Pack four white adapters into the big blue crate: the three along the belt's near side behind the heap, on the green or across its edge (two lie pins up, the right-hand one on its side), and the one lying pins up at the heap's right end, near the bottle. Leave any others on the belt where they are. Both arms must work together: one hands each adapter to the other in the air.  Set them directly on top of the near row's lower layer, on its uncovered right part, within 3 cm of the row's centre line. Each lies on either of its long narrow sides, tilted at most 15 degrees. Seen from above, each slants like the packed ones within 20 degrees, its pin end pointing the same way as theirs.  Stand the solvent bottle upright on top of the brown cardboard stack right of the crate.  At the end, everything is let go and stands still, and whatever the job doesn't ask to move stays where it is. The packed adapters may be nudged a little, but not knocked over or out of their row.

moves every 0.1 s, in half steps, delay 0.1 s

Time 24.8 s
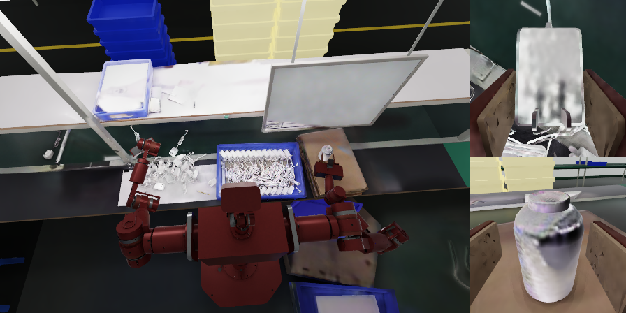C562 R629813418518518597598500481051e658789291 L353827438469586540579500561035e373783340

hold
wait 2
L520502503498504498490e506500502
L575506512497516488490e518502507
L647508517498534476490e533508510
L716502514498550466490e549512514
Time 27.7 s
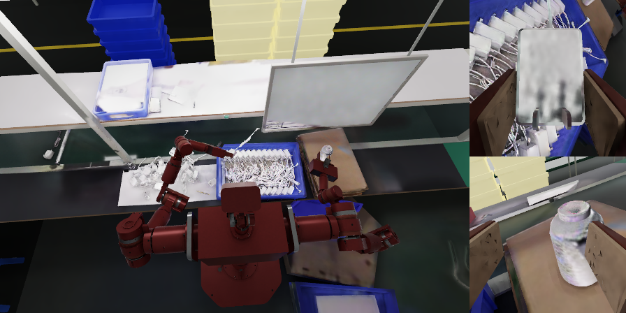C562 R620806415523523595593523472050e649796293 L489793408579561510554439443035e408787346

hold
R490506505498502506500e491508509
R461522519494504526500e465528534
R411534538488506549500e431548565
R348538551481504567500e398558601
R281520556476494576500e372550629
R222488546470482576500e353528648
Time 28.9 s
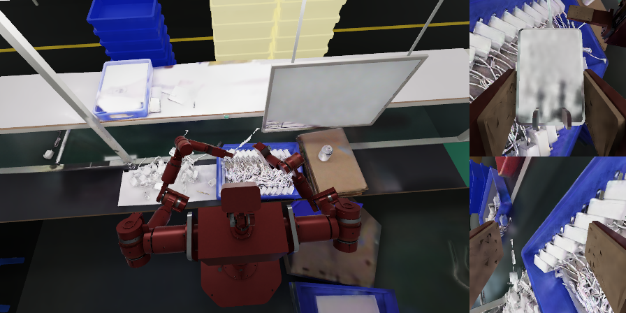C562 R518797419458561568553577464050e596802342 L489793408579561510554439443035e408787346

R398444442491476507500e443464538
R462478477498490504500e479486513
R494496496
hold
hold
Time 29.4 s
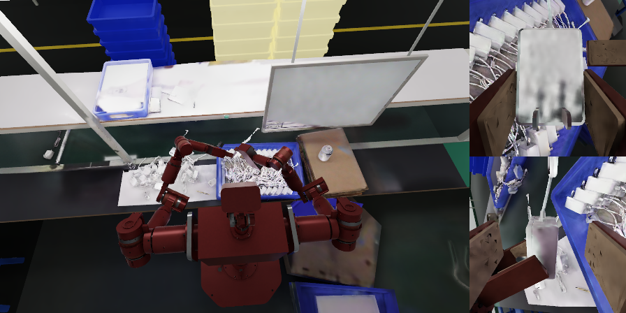C562 R499787409445561556554578468050e583795351 L489793408579561510554439443035e408787346

hold
R485510513e494500500
R459534535500500502500e486502495
R457542537e486504493
R479522517e492502495
R496504504
hold
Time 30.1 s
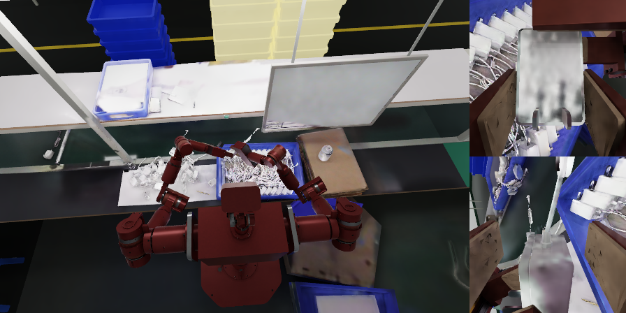C562 R493792415444561556553578468050e581796350 L489793408579561510554439443035e408787346

hold
hold
R500500500500500500460
R500500500500500500460
R500502498500500500475
R500500500500500500475
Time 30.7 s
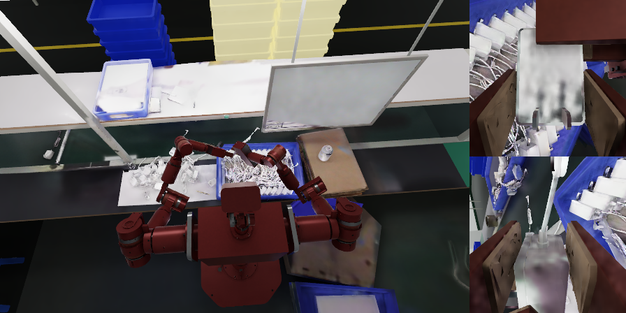C562 R493793415445561557553578468025e581796350 L489793408579561510555439443035e408787346

R500500500500500500475
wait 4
L500500500500500500523
L500500500500500500523
L500500500500500500515
hold
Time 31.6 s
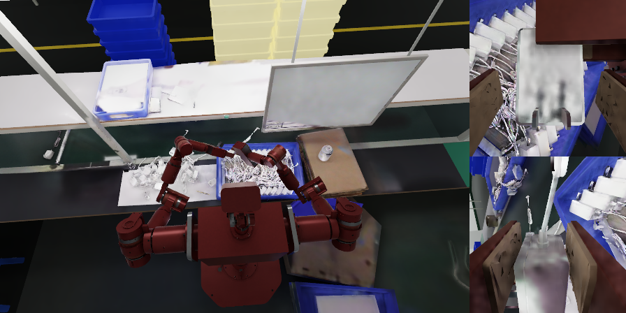C562 R493793415444561557553578468025e581796350 L489793408579561510554439443058e407787346

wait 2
L490492499
L480486497
L478484498
L478484498e469490508
L478482498e467490508
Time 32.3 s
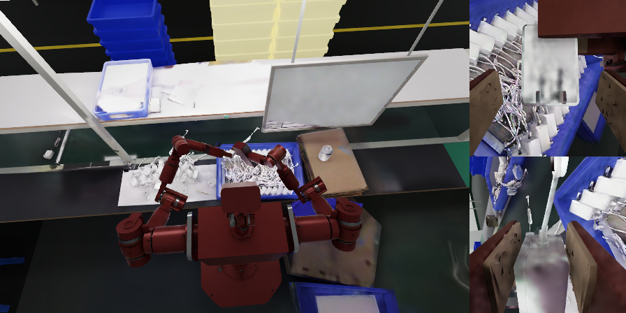C562 R493793415444561557553578468025e581796350 L485790408579561509554439443058e405786346

L476482498
L478482498
L488490499
L496498500
hold
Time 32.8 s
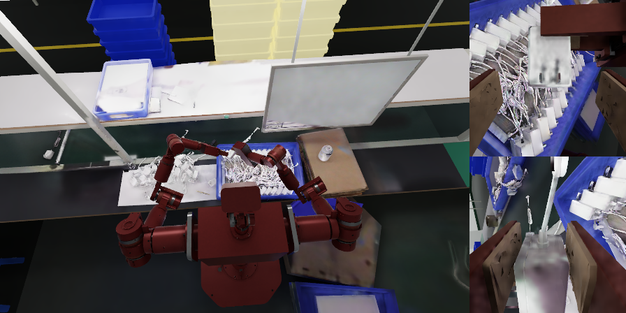C562 R493793415444561557553578468025e582796350 L481787407579561509554439443058e401784348

hold
R502508496496500498490e502500502
R513532481489498491490e508498507
R529562462479494480490e515496511
R548582445470494472490e521492518
R567592433463494463490e524488522
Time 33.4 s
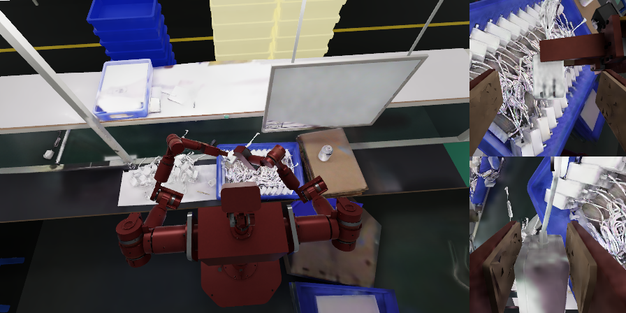C562 R497802408449572547562568461025e583795352 L481787407579561510554439443058e400784348

R588592424461492459490e528486524
R602580419461492457490e532486522
R612564420461494455490e530484522
R612546428463496457490e527484520
R603528439469496464490e525488516
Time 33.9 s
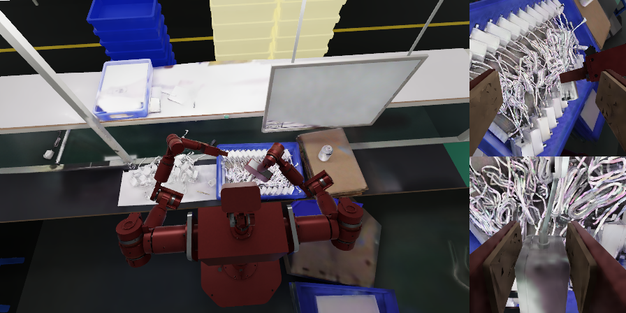C562 R522823387481597513583522449025e591792357 L481787407579561510554439443058e400784348

R579514456478498472490e521490512
R548506475487500483490e514494507
R519502491496498494490e506498502
hold
hold
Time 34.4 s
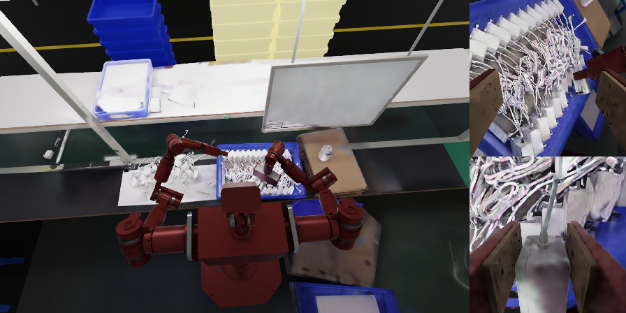C562 R536826379499600498585500448025e594790360 L481787407579561510554439443058e399784348

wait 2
L474526524502496506500e486500499
L396590581510484525500e448498494
L286660629518472549500e405494485
L344608583511480535500e433496487
L296614571511480543500e425492483
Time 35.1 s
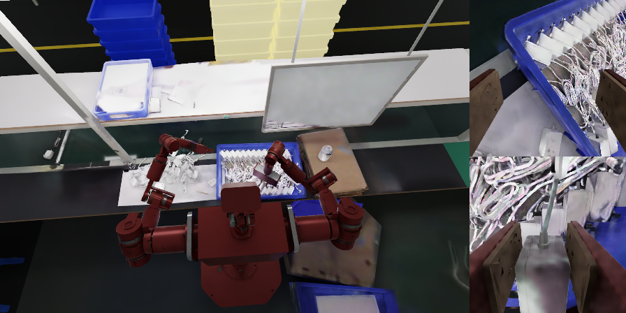C562 R536826379499600498586500448025e594790360 L450809425560576525574459447058e386783345

L183654581515478567500e396484470
L274600544507484545500e429488479
L316562515503490536500e449488480
L325554509503494536500e453488483
L398528501501494520500e473494488
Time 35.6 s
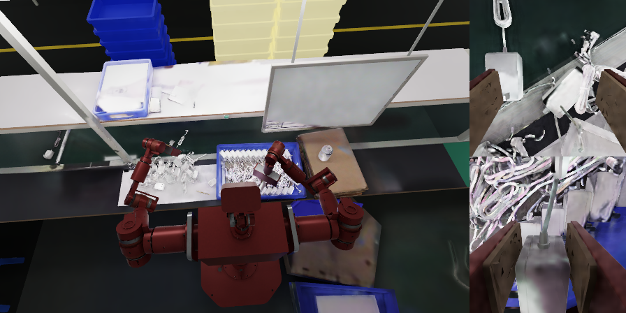C562 R536826379499600498586500448025e594790360 L396833436523590536589496454058e372781341

L484506499
hold
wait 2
R500508500 L504510504500500500492
R500518502 L510522507500498500492
R500522502 L512526507
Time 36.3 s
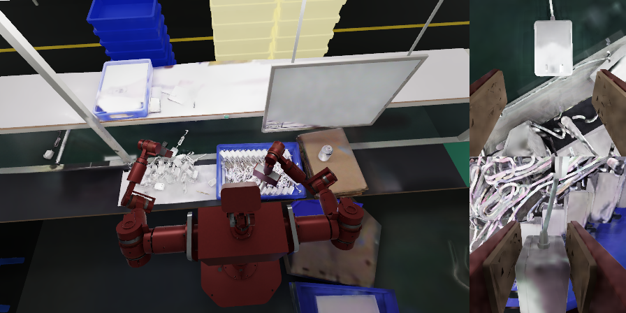C562 R536827380498600499586501449025e595791359 L390837437517591537590501456051e369780340

R500520500 L510524507
R502524500e497518482 L508524507
R502528500e498520478 L505526508
R500528498 L507526511
R500528500 L507524511
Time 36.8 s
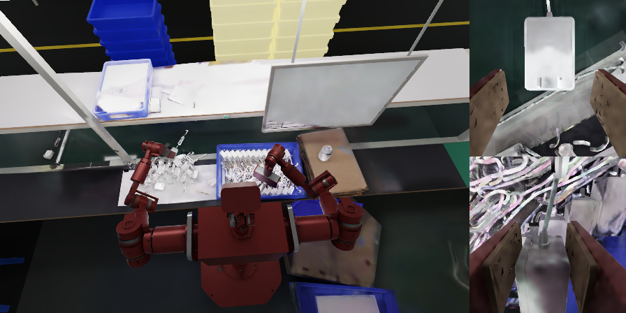C562 R536834380499600499586501449025e595794356 L391844439517591537590501456051e373781341

R500528500 L505524510
R500522498 L503520508
R500516498 L504514506
R500508500500502500525 L504506502500498500460
R500502500500502500525 L502502500500498500460
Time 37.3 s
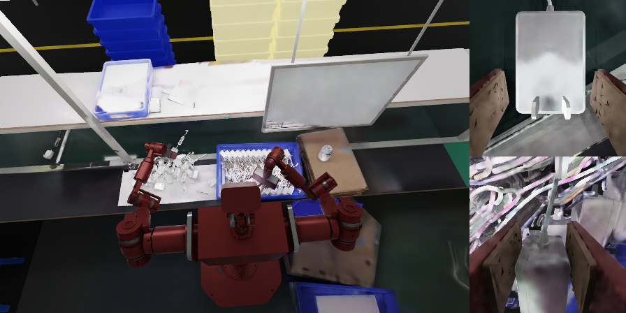C562 R536839380499600499586501449035e596795354 L392848441517591537590501457035e375781343

R500500500500500500515 L500500500500500500465
L500500500500500500465
L500500500500500500465
hold
R500488500 L500488500
R500476500 L500476500
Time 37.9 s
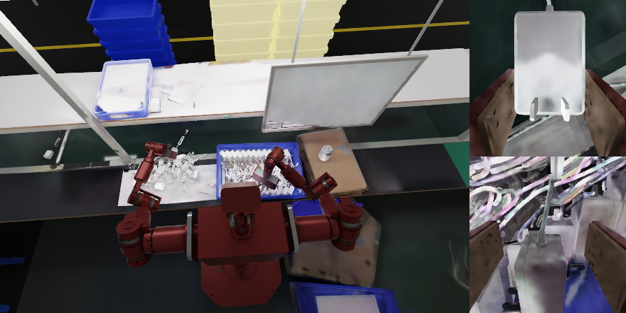C562 R536839380499600499586500448050e596795354 L393848441517591537590501457035e375781343

R500472502 L500472500
R500472502 L500472500
R500472500 L498472500
R500472500e484498501 L498472500
R500470500e482498501 L498472500
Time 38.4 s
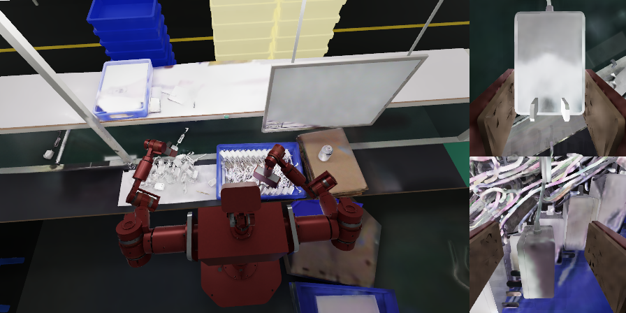C562 R537831380499600499585500448050e594793356 L393840441517591537590501456035e374780343

R498472500 L500472500
R494474502 L500472498
R490474503 L500472494
R490474503 L499472492
R490474503 L498474494
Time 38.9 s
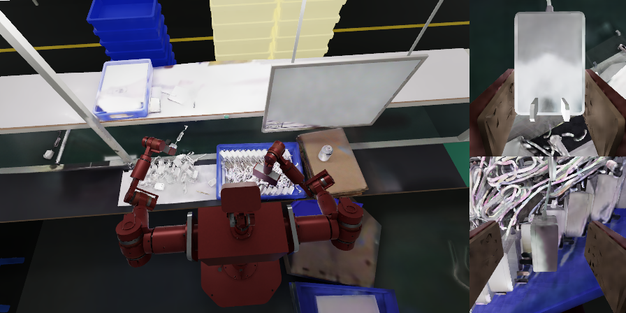C562 R535824380499600499586500448050e591791358 L393833440517591537590501456035e372779343

R494486502 L500486496
R498496500
hold
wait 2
L547496491497502488490e512506503
L665482460487504461490e548522505
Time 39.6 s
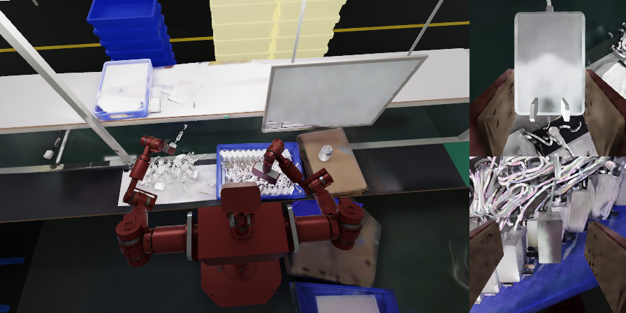C562 R535823380499600499586500448050e589790359 L395831439518591537590499457035e373779343

L789452413471508432490e588542508
L695464436479510454490e562526505
L697436410475514452490e572528499
L757388352461518435490e605540492
L670422398475518458490e573526493
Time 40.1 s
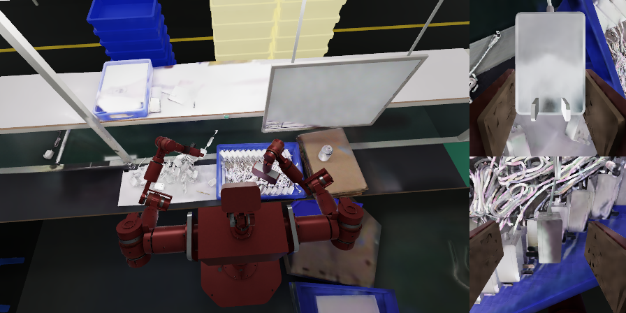C562 R535823380499600499586500448050e589790359 L461813413568573508569441458035e390786344

L608432416480516468490e557516492
L594432417480512470490e551516490
L553462456491508485490e529508494
L509494493
hold
